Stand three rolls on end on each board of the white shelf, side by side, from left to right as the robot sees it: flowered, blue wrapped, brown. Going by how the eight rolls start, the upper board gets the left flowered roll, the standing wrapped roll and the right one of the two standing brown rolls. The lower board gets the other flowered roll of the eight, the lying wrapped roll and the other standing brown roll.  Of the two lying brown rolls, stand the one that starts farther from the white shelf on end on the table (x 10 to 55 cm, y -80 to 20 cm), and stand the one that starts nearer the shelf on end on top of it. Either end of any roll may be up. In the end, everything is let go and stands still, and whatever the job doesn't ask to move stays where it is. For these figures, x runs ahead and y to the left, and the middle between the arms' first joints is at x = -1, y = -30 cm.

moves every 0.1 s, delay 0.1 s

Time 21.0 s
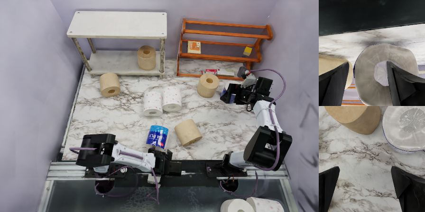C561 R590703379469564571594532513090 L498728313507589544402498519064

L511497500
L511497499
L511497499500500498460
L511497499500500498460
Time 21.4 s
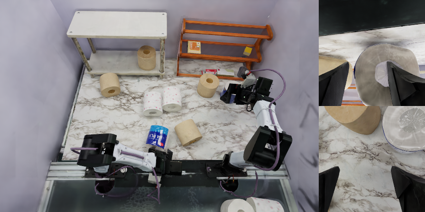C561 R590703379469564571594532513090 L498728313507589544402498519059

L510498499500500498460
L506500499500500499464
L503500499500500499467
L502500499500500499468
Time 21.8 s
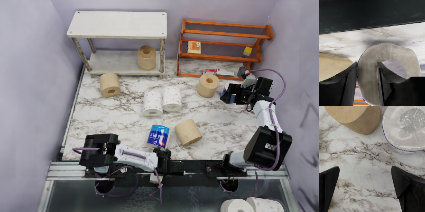C561 R590703379469564571594532513090 L500728313507589545402499519033

L502499499500500499468
L497493502502499501490
L491486504505499503490
L486471504506499505490
L480457503507499507490
L481434503507499506490
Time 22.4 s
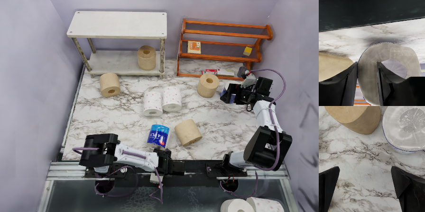C561 R590703379469564571594532513090 L499725313504589545402495518032

L484416501506499504490
L491408508506494496490
L493409516506490491490
L492424536507478481490
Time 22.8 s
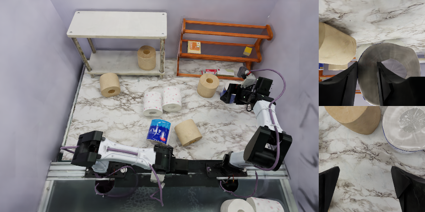C561 R590703379469564571594532513090 L502704312508589545401501517032

L493437553507468472490
L487453569507458465490
L486461574507455461490
L487466572508455457490
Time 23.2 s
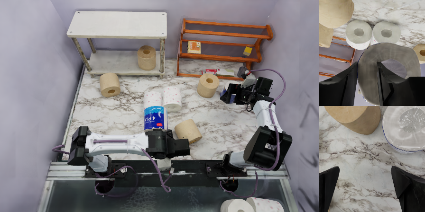C561 R590703379469564571594532513090 L500688329514585550405526481032

L488467570509456455490
L487469568509457453490
L484471566509458453490
L482474565510460451490
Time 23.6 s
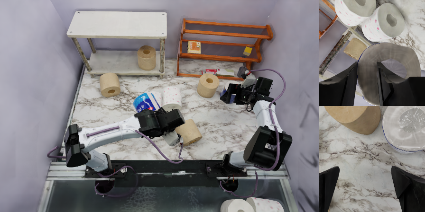C561 R590703379469564571594532513090 L496682347520578559433555451032

L481475563510461450490
L482474561511464447490
L483470561512466445490
L483467561514469442490
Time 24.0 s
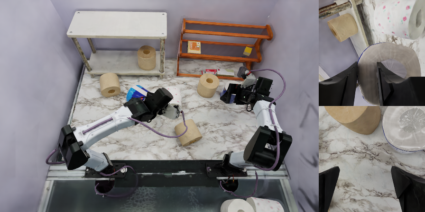C561 R590703379469564571594532513090 L488679367521566572482575436032

L481463561516471441490
L479460560518474440490
L477456559520476440490
L475455554521480444490
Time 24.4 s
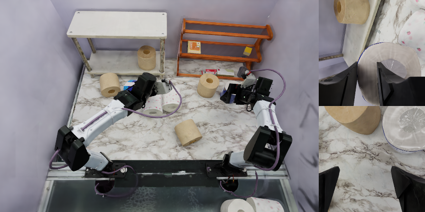C561 R590703379469564571594532513090 L478676385521551583538575445031

L475455549522483448490
L478460541521488457490
L481466534519491465490
L485475524515494476490
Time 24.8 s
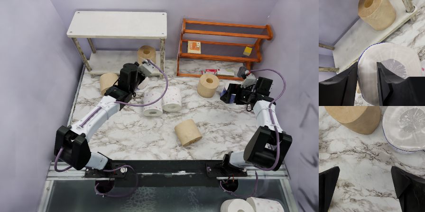C561 R590703379469564571594532513090 L467670400518533593575557465031

L488483518511495484490
L495487511509498490490
L500487507509499492490
L503485505509500493490
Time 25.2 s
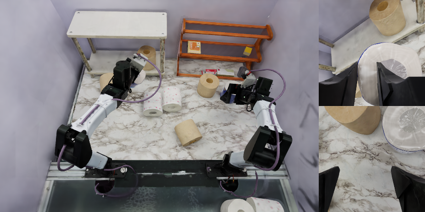C561 R590703379469564571594532513090 L462669404515528595583549473030

L503484504509501494490
L503483504509501494490
L503484504509501494490
L502483504509500495490
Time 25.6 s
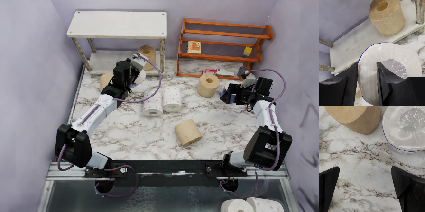C561 R590703379469564571594532513090 L462670404515528595583548473030

L501482504509500496490
L501481503508500496490
L501482502507500497490
L500486501505500498490
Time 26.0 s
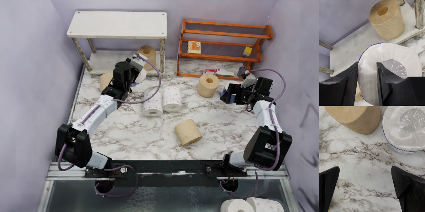C561 R590703379469564571594532513090 L462668405516523596585546474030

L500491499503500499490
L499494499
L499497498
hold
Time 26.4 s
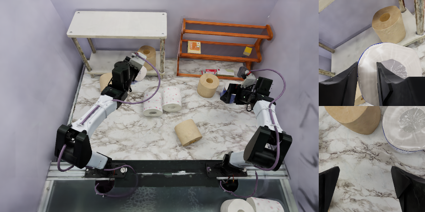C561 R590703379469564571594532513090 L462665406517519597586546476030

L500502499
L500503500
L500504500
L500503500
L500503500
L500503500
L500503500
L500503500
L502498502501501493490
L503493505504503486490
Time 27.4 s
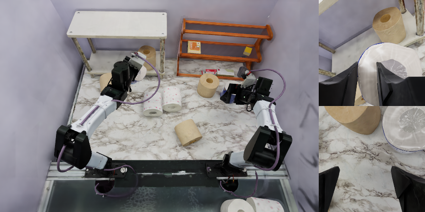C561 R590703379469564571594532513090 L462665405517519597586545476030

L495489509507502475490
L486485513510501467490
L466487520511497463490
L452488525512493462490
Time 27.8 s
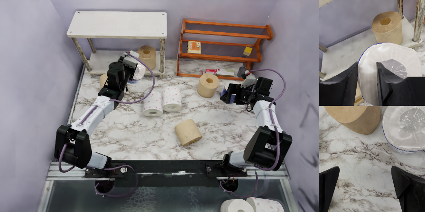C561 R590703379469564571594532513090 L458666408518514597593529478030

L448495535509491469490
L452504545506491476490
L470511561502494486490
L484506574502496493490
